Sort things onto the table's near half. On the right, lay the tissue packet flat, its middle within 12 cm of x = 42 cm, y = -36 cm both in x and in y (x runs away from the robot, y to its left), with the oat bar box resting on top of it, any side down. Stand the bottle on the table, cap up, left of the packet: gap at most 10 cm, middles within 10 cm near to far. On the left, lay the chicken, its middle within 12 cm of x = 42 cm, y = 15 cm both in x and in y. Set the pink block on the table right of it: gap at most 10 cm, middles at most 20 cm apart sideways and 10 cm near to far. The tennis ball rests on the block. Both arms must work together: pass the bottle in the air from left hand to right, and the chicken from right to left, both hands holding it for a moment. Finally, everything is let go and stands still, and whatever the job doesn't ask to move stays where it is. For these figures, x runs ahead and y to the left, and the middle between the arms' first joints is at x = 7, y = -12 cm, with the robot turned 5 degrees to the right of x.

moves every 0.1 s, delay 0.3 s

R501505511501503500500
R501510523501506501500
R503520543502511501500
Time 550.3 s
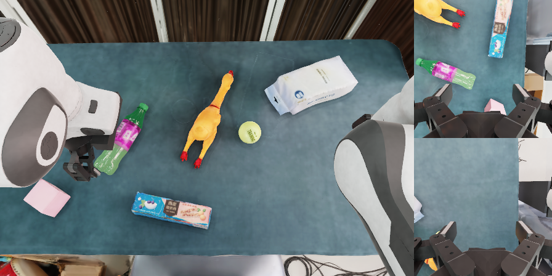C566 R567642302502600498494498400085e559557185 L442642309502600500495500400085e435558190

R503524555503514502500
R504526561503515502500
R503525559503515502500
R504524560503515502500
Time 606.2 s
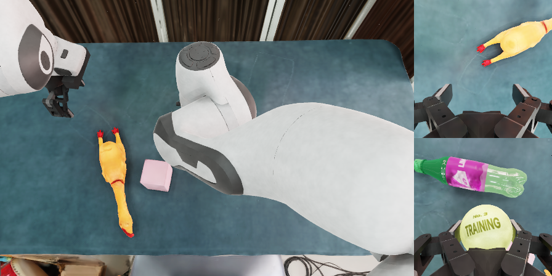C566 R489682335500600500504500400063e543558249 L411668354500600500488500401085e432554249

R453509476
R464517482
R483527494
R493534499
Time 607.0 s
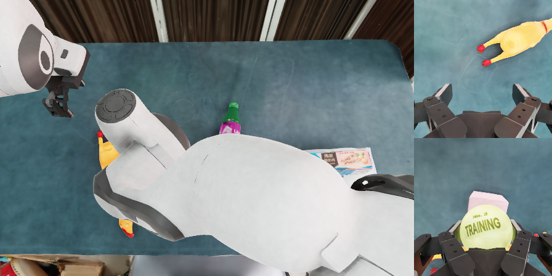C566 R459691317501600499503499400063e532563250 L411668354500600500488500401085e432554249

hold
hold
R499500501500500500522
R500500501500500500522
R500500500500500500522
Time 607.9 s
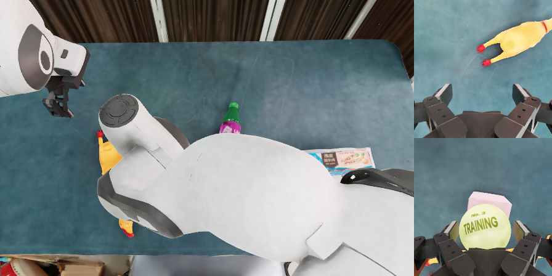C566 R458694317500600500503500400082e531564252 L411668354500600500488500401085e432554249

R500485500 L512503498500495500500
R500470500 L524506496500489500500
R507447498 L546512493500482500500
R512438496 L557515491501476500500
R532446493 L564517489501473500500
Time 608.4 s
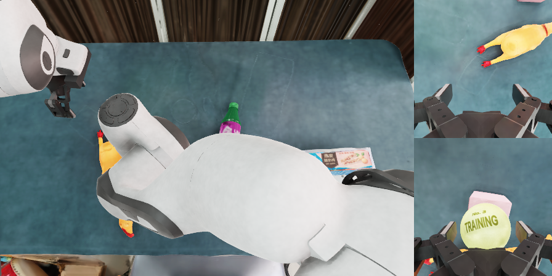C566 R458691317500600500503500400085e532563250 L413669354501600499493499400085e432554249

R548459490 L564517489501473500500
R562470488 L563516490501473500500
R562470489 L564517491501473500500
R560469488 L564518491500473500500
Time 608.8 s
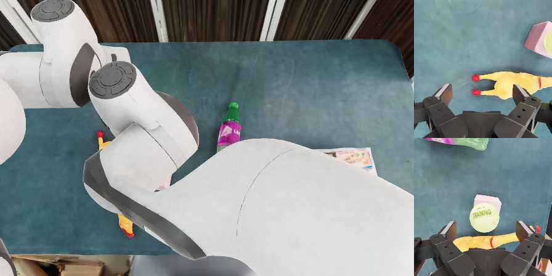C566 R466668316501600500503500400085e543555239 L437675351501600500528499404085e436553248

R560470488 L563518491500473500500
R561471487 L562517492500472500500
R561470488 L563517492501472501500
R560470488 L563518492500473501500
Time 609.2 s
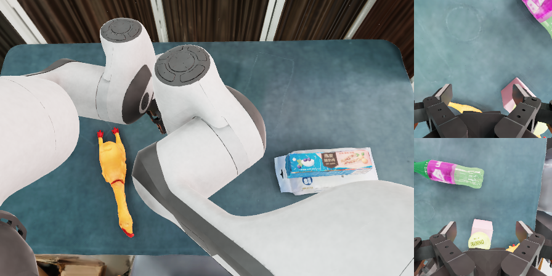C566 R492656313501600500503500400085e558551222 L464682347501600500564499423085e441555251

R560470489 L564518492500473500500
R557472489 L556516493500476500500
R554473489 L549514495501479501500
R539481492 L534509497501484501500
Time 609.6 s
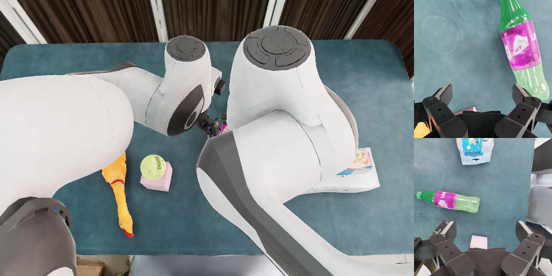C566 R517643310501600500503500400085e569552204 L491689344500600500590500456085e447558258

R526488494 L523505499501490500500
R509496497 L508502500500495500500
R502499499
hold
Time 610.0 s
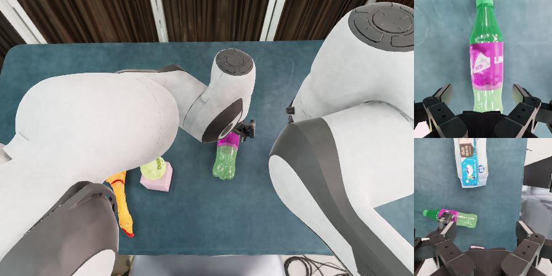C566 R537633307500600500503500400085e575556193 L509694342500600500598500482085e453562264

hold
hold
hold
L500513500
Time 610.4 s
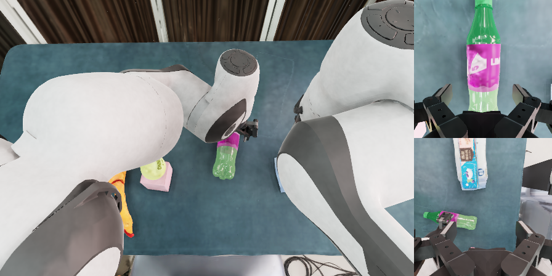C566 R539632306501600500503500400085e576556192 L510695342500600500599500485085e454563265

L500527499
L500539500
L501539501
L500525502
L501516501
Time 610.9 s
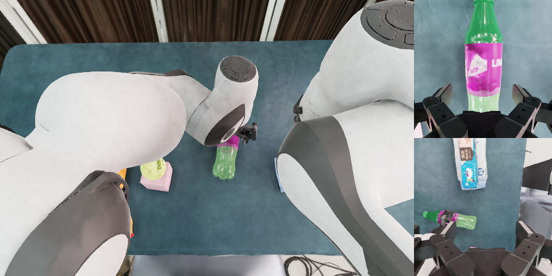C566 R539632306500600500503500400085e576556192 L510702341499600500599501484085e455565268

L500506501501500500460
L500502501501500500460
L500500500500500500460
L500499500500500500460
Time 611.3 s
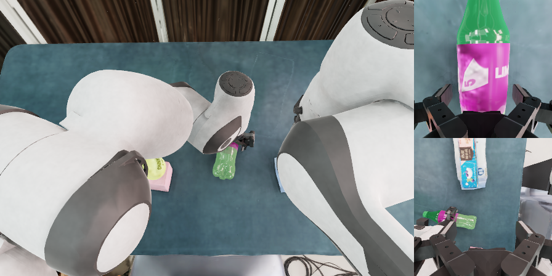C566 R539632306500600500503500400085e576556192 L510712341500600500599500484083e458570274

L500499500500500500460
L500499500500500500460
L500484499500500500460
L500469499500500500460
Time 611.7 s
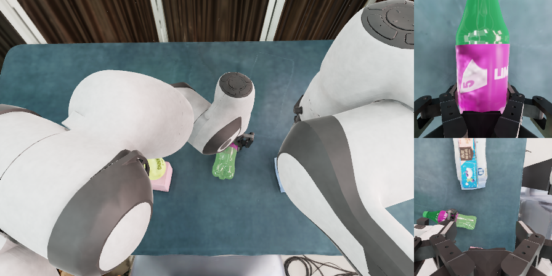C566 R539632306500600500503500400085e576556192 L510712342500600501599501484057e458570274

L500461499
L499466498
L499486498
L499497499
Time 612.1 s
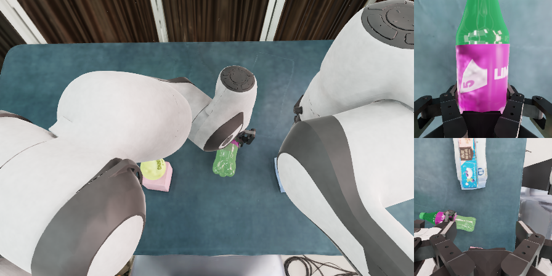C566 R539632306500600500503500400085e576556192 L511704342499600501599501484057e457567271

L500503499
hold
hold
hold
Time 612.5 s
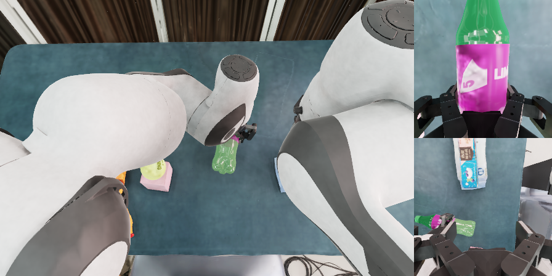C566 R539632306500600500503500400085e576556192 L510698342499600501599501484057e455564266

hold
hold
hold
hold
hold
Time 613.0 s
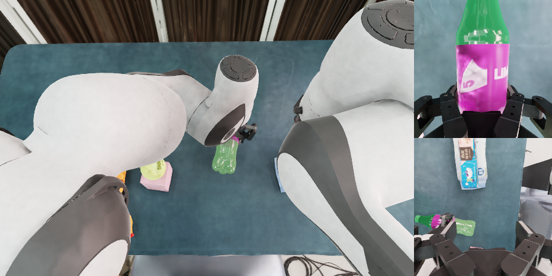C566 R539632306500600500503500400085e576556192 L510698342499600501599501484057e454563266

hold
R498500506500499504500 L500495498500506495490
R496500513500499509500 L500491497500512491490
R493500527500497517500 L496486495501516487490
R491501534500496521500 L496484493502519486490
R489500540501495525500 L499484492504520485490
R488500539501495525500 L498485492505520486490
R489499535502496522500 L498485492506519486490
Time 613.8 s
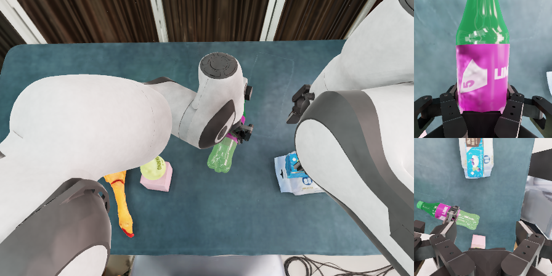C566 R536632313483599499506500400085e577555197 L510694341513599501593488466057e450561264

R491500530502497519500 L499484492506519485490
R492499521502498513500 L499484493507518485490
R496499514501498509500 L498484493508518485490
R498499506500499504500 L498484493509518485490
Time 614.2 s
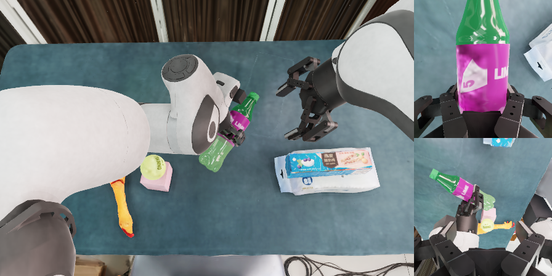C566 R532632328452588498512504401085e577552211 L510688338533594502575475439057e446558258

R499499502 L499484493510517485490
L499484493512516486490
L498484493512516486490
L498484492513515486490
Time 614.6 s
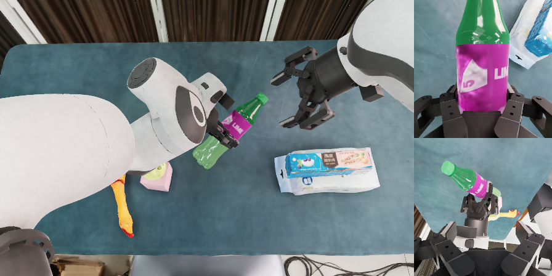C566 R530631332442582498513506401085e576552217 L510681336553585502550471418057e444555252

L498484494513515485490
L497485493515514485490
L497484493515513485490
L497487495512509489490
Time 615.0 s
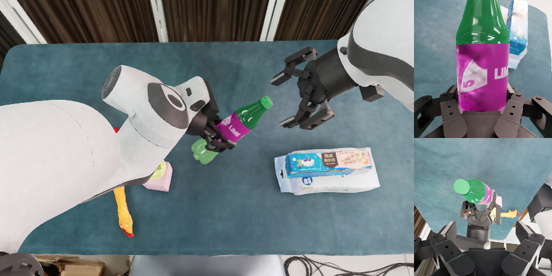C566 R530631332442582498513506401085e576552217 L510675334569572502524480405057e443553247

L499491495509507492490
L500496497505503496490
L499498498
L499500498
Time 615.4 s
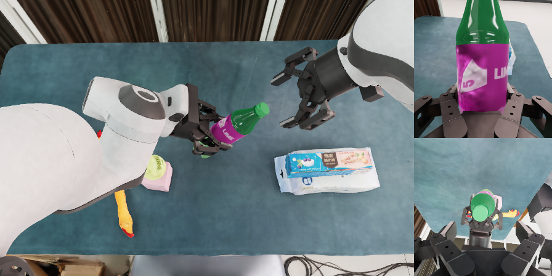C566 R530631332442581498513507401085e576552217 L509669332582558503505497400057e443553245

hold
hold
hold
hold
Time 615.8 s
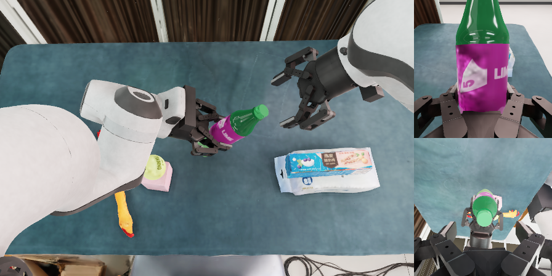C566 R530631332442582498513507401085e576552217 L509668331583556503504500400057e443553244

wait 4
R493509500
R486518500
R481525501500500499469
R482525502500499500469
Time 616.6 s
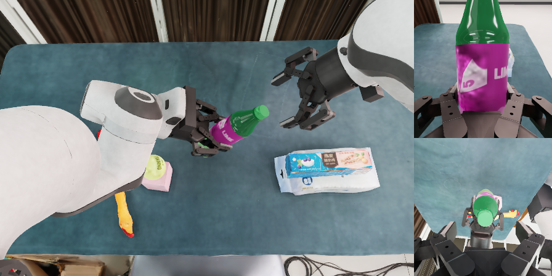C566 R530632332442582498513507401085e576551217 L509668331583556503504500400057e443553244

R487516502500499500473
R492511502500500501482
R496504502500500501460
R497502501500500501460
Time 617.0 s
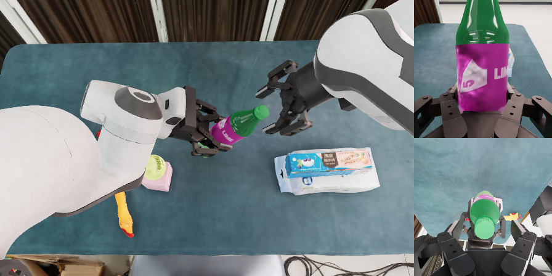C566 R524641332443582497514506401067e573551220 L509668331583556503504500400057e443553244

R499501501500500500460
R499500501500500500460
R499500500500500500466
R499500500500500500470
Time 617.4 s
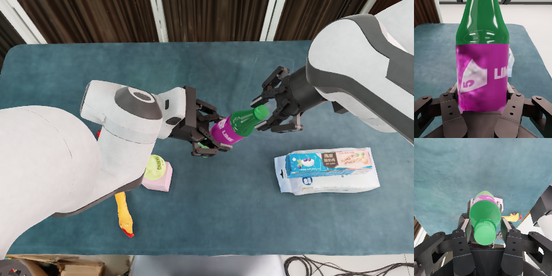C566 R522643332443582497513506401039e572551221 L509668331583556503504500400057e443553244

R499500500500500500470
R499500500500500500470
hold
hold
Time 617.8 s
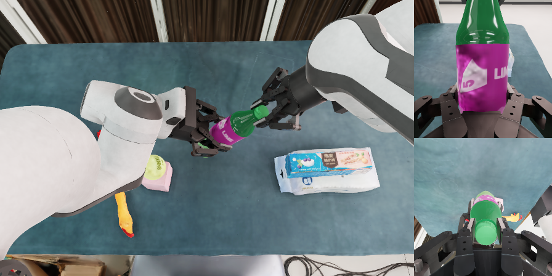C566 R522643332443582497513506401030e572551221 L509668331583556503504500400057e443553244

L500500501500501500528
L500500501500501500528
L500500500500500500528
L499501500499500500521
R502500501 L486493499500500500513
L475483500
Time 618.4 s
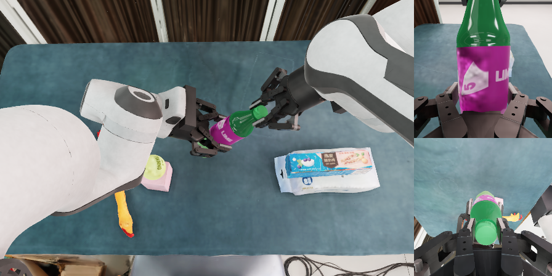C566 R522643332443582497513506401030e572551221 L509668331583556503503500400068e443553244

L457473498500500506500
L451471494499501512500
R502502495500500495490 L451475492499500521500
R504504490500500490490 L453483490499500526500
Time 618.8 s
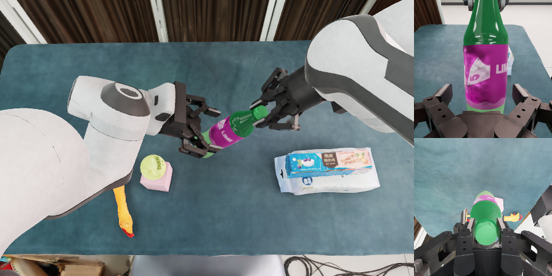C566 R522643332443582497513506401030e572551221 L502664332582557503504501400085e444552239

R505506481501500482490 L454491488499500530500
R507508477501500477490 L453492487499500530500
R508512477501501474490 L450493487499500530500
R507515481501501474490 L451492486499500530500
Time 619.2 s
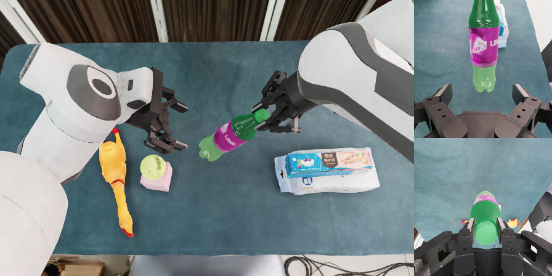C566 R523644330451587497515505401030e572551219 L482655328561579503503501400085e453552221

R506518488501501476490 L456493488499500527500
R504519492501501479490 L461494489499499523500
R502523498500501488490 L472497492499499516500
R502527500500500495490 L480498495499500512500
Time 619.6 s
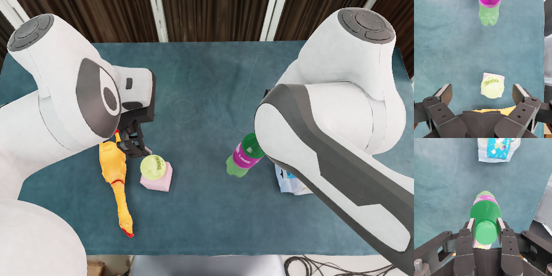C566 R526649321485599499516501401030e571551213 L462651323523597501502501400085e462556209

R503522502 L492499497500500506500
R502515500 L497499499
R499505500
R499501500
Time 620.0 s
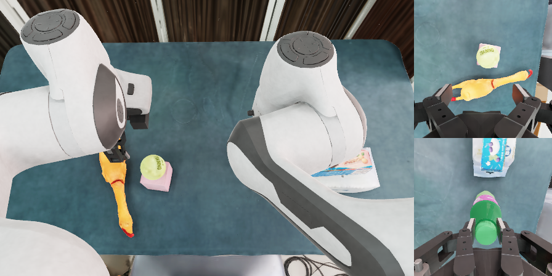C566 R526659320500600499515499401030e567550216 L452650320501600500503500400085e467559205

hold
hold
R500500500500500499532
R500500500500500499532
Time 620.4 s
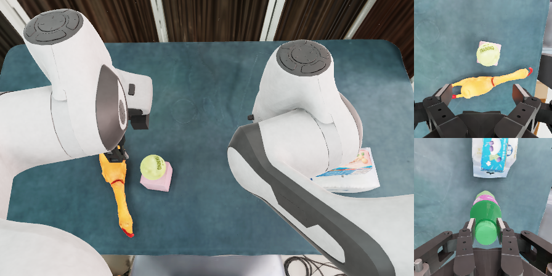C566 R527661320500600500516500401030e566550217 L452650320500600500503500400085e468559204

R500500500500500500532
R500500500500500500524
R500500500500500500515
R500500500500500500506
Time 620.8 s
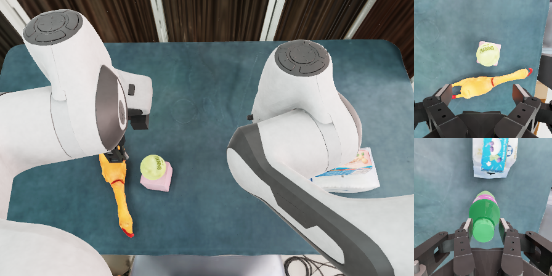C566 R527661320501600500516500401043e566550217 L452650320500600500503500400085e468559204

hold
hold
R500486500
R500472500
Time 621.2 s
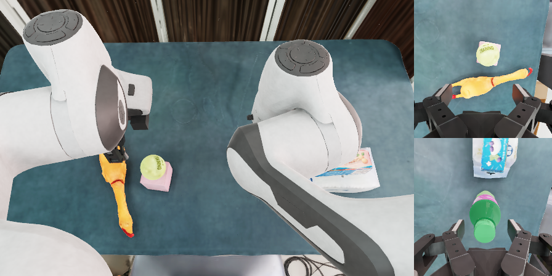C566 R527661320501600500516500401062e566550216 L452650320500600500503500400085e468559204

R500452499500500500523
R500445498500500500523
R500457499499500500519
R501472499499501499510
R501492500
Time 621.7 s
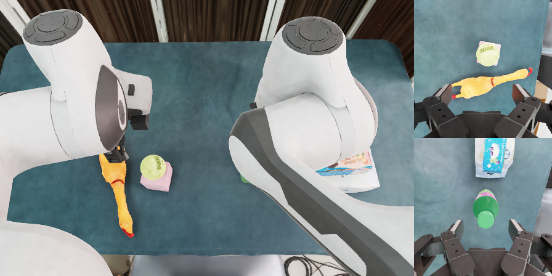C566 R526648320500600500516500401070e568551212 L452650320500600500503500400085e468559204

R500498500
hold
hold
hold
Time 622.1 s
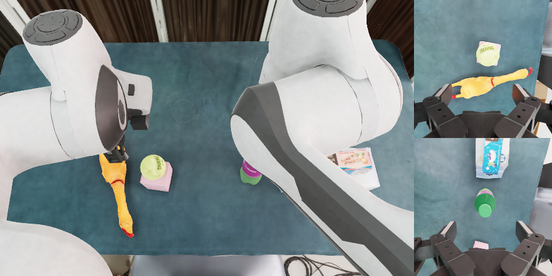C566 R526638320501600500515500401085e570551209 L452650320500600500503500400085e468559204

hold
hold
hold
hold
hold
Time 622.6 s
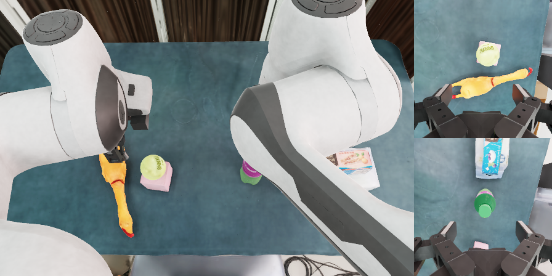C566 R526638320501600500515499401085e569551209 L452650320500600500503500400085e468559204

hold
hold
hold
hold
